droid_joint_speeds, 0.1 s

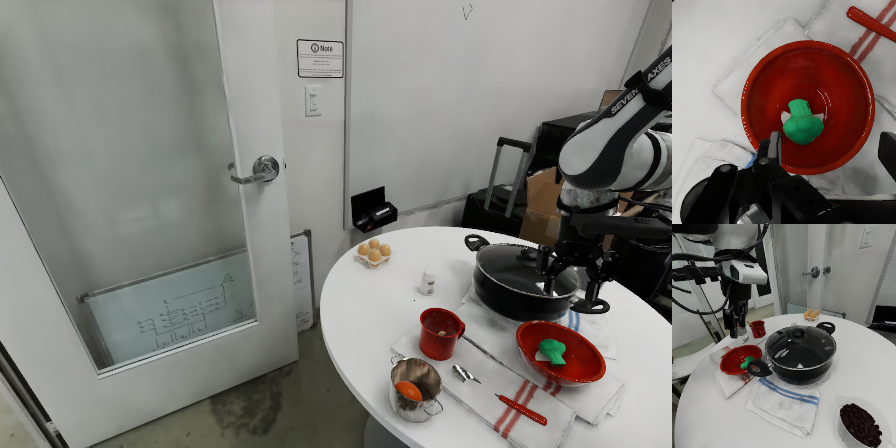R joints 17 35 -16 -124 36 139 15, 481 32 176, -23 23 -95, 70 71 1, 68. Camera 333 715 603, 72 -52 -46, -58 -82 0

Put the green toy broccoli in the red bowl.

[0.03, 0.01, -0.03, 0.01, 0.02, -0.01, -0.01, 0.19]
